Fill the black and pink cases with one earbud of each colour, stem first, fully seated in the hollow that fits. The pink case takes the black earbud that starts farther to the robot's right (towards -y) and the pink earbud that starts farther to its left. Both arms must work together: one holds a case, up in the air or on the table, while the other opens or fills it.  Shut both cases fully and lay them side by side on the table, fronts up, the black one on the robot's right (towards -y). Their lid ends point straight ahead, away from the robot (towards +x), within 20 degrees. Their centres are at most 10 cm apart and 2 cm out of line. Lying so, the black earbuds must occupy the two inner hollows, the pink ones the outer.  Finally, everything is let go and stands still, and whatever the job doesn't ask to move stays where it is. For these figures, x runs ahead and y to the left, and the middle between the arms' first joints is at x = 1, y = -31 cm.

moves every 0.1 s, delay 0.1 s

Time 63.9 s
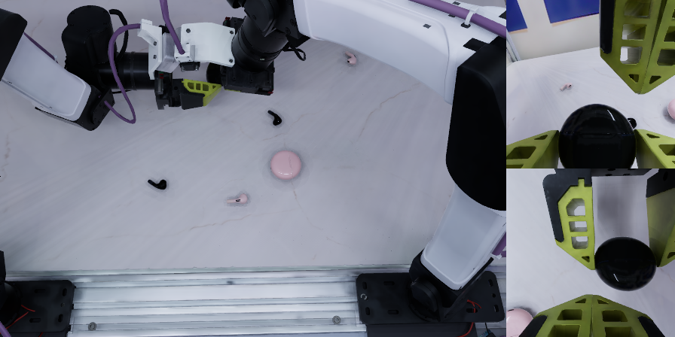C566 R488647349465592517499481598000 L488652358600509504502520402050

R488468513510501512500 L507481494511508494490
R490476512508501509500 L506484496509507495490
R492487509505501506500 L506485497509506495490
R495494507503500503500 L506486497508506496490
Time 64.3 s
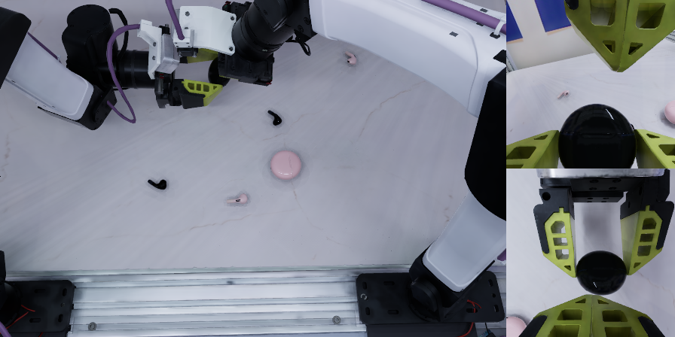C566 R486640351457587524502474597000 L489651357600507501499523403050

R497496505 L505488498507505496490
R499498502 L503491498506503497490
R499499501 L501495499504501498490
hold
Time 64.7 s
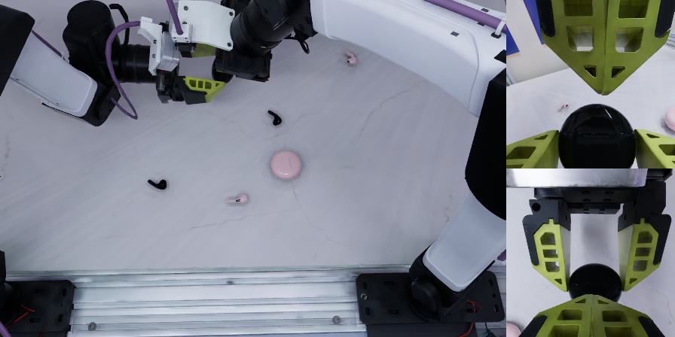C566 R485639352456586525502473596000 L490647357600503497496529404050

hold
hold
L500502501
L500502501
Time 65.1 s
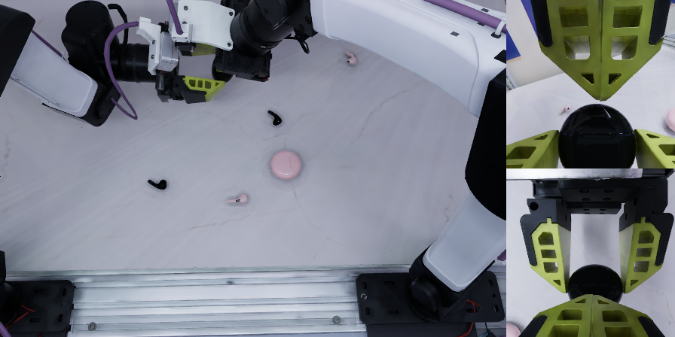C566 R485639352456586525503473596000 L490647357600503497496530405050

L500502501
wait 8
R493502501501500500500
R486502502502501501500
R486505504
R487510505
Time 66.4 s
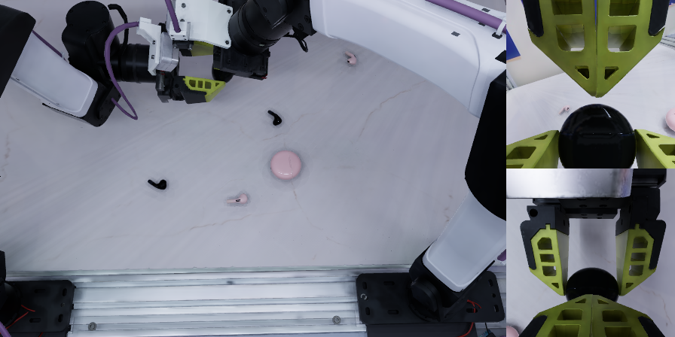C566 R484638352455585526502472596000 L490647357600503497496530405050

R495514507
R501515507
R506515506
R509517505
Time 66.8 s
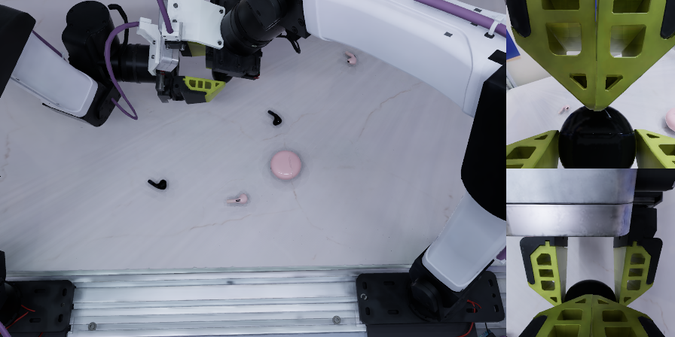C566 R481638352453584527502470596000 L490647357600503497496530405050

R512519503499502498500
R516519502498502498500
R517517500
R515512499
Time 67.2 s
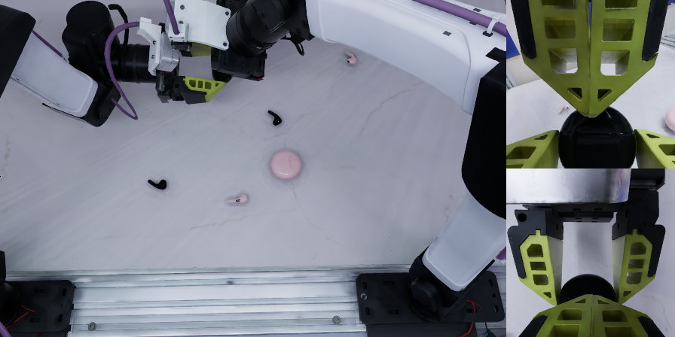C566 R484641354454585527503471596000 L490647357600503497496529404050

R511509497
R512508497
R514508497 L500498499
R513508497 L500498499
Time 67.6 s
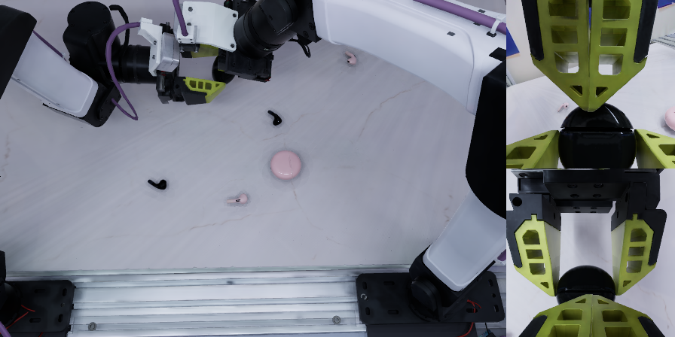C566 R486642354454584527503471596000 L490648357600503497496528404050

R513510497 L500498499
R513511497 L500498499
R510510496 L500498499
R508508496 L500498499
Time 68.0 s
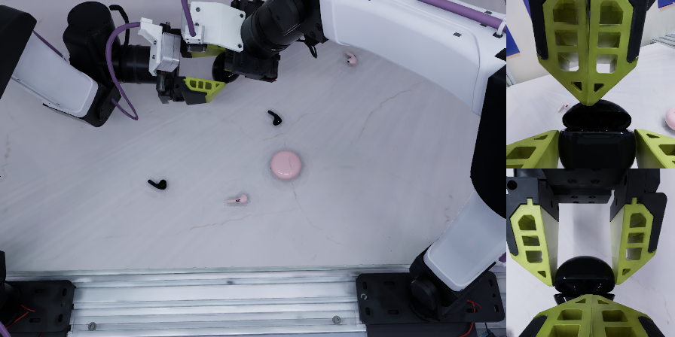C566 R489643355455585528504471596000 L490648357600504497496528404050

R506507496 L500498499
R505506495 L500498500
R505506495
R505506495
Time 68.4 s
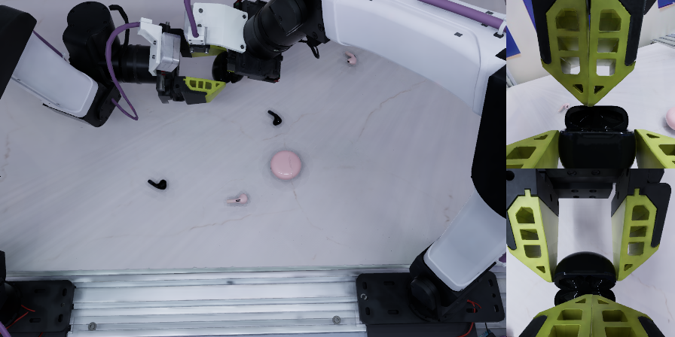C566 R489644354455585527504471596000 L490648357600503497496529404050

R503503497
R501500499
hold
hold
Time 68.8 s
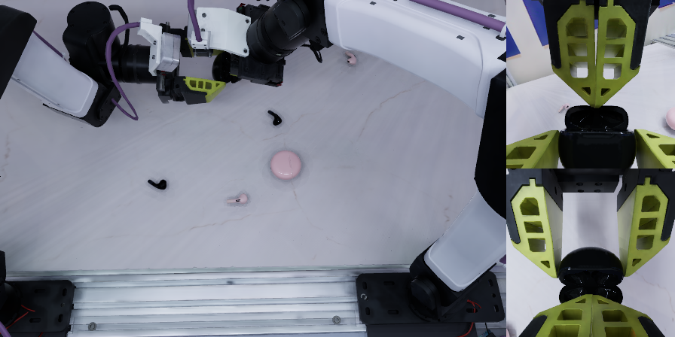C566 R490644354455585527504472596000 L490648357600503497496529404050

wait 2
R502493497
R503485494
R505484481501503502500
R507486469501506505500
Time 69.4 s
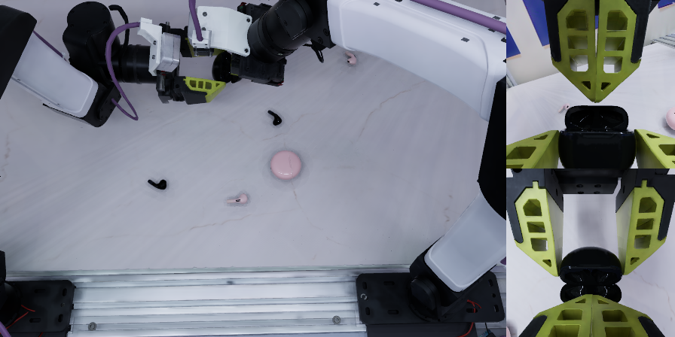C566 R490642353454584528504470595000 L490648357600503497496529404050

R501494459500510507500
R490500459500512510500
R483502468501513510500
R479507476501515512500
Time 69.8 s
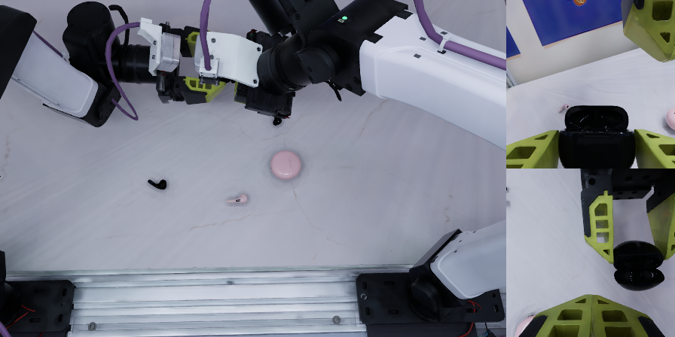C566 R491641338449581529509472596000 L490648357600503497496529404050

R475508481502517513500
R472510482502517515500
R478503493503515512500
R477503497503515513535
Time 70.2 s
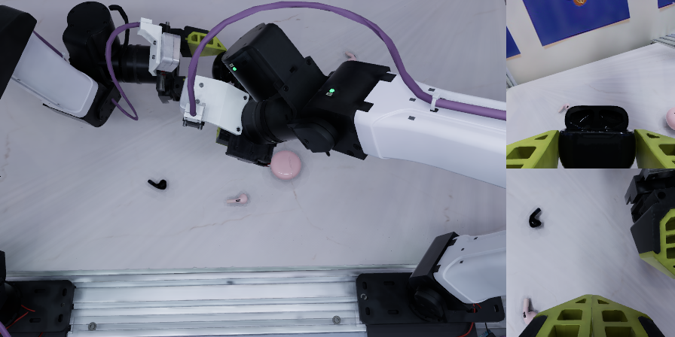C566 R485647326444577530519476595000 L490648357600503497496529404050

R473504498503515515535
R469513491501515516521
R475509495501512513500
R473514500500513513500
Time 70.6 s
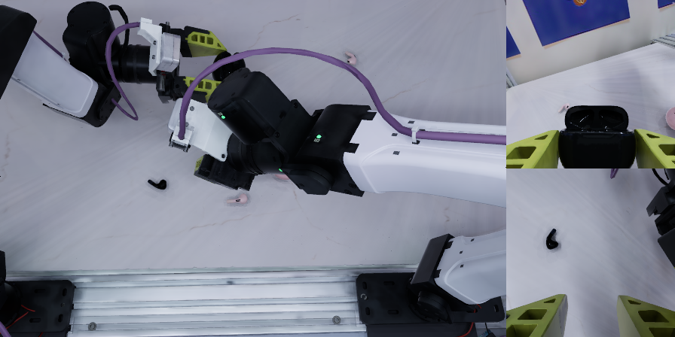C566 R477651320438570534529480594035 L490648357600503497496529404050

R472517502500513513500
R471522498499512512500
R475519498499510511500
R479512503500510511500
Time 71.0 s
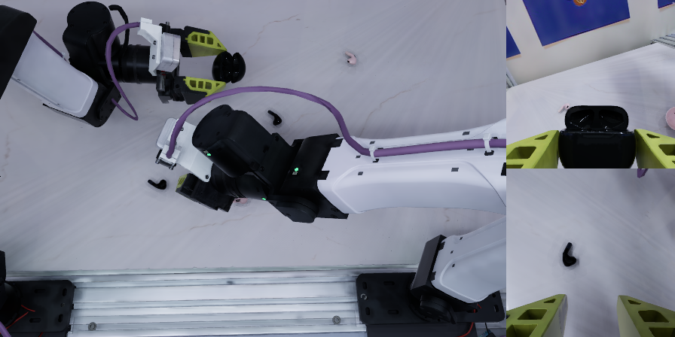C566 R471659317434566536536486592035 L490648357600503497496529404050

R482509505501509511500
R485510504501508509500
R487510503501507507500
R489509503501507506500
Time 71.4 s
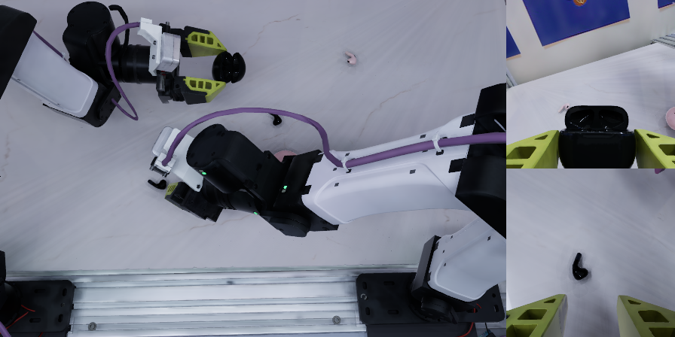C566 R468662316431562537541491591035 L490648357600503497496529404050

R490508503501507505500
R492509503501506504500
R493510503501506503500
R493511503501506503500
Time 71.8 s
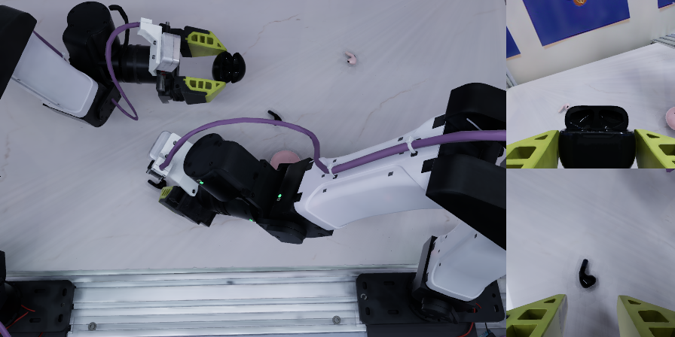C566 R466663316429559538542493590035 L490648357600503497496529404050

R495509503501506502500
R497507503501505501500
R498505504502505501500
R498505504502505501500
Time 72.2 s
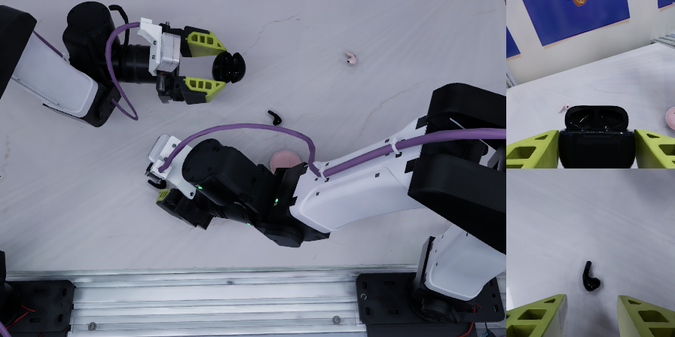C566 R464664315428558538543494590035 L490648357600503497496529404050

R499506504502505500500
R499507504501505500500
R500506504501504499500
R500502503
